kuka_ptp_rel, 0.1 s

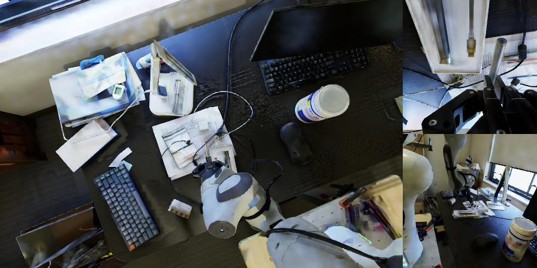R joints 55 27 -19 -130 -71 163 121, 471 314 74, 48 -13 -86, 23 97 -2, 10. Camera 498 333 1048, 8 -3 -100, -39 -92 0

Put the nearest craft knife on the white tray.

PTP_REL {A1 0.49, A2 0.73, A3 -0.16, A4 -0.26, A5 -3.08, A6 0.36, A7 3.34}
GRIP(0.4)
